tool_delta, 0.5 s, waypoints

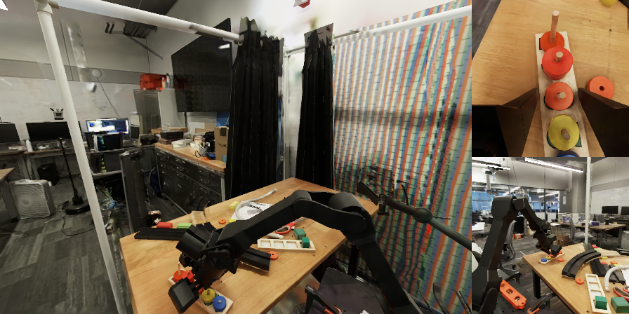R -123 495 450, -42 83 36, 65 0 76, 53. Camera 524, -1 24 97, 100 2 0

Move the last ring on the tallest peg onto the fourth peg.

R507500490500500500497
